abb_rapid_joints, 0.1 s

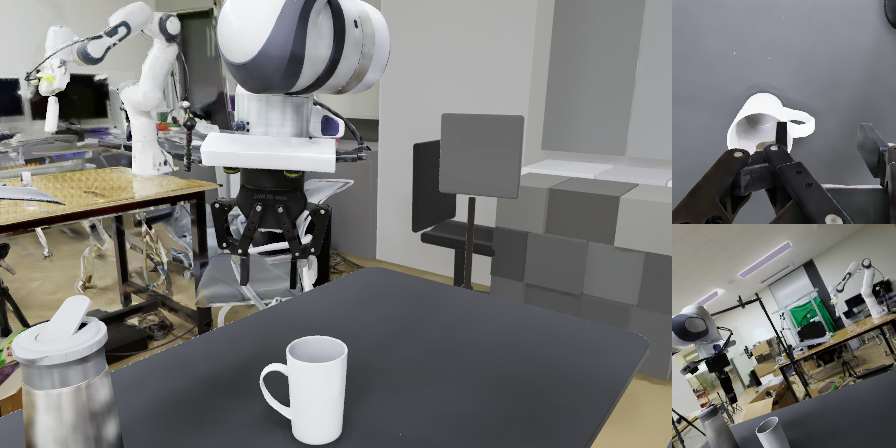R joints 21 12 -13 -125 10 137 50, 554 95 251, 0 6 -100, 76 65 4, 52. Camera 64 501 483, 66 -71 -25, -73 -68 0
MoveAbsJ [21.1,12.0,-12.7,-124.6,10.2,136.8,50.0], vmax, fine, tool0;
g_MoveTo 51.8;

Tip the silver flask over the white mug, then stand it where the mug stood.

MoveAbsJ [22.4,19.0,-9.5,-108.3,8.1,125.3,43.8], vmax, fine, tool0;
g_MoveTo 52.1;
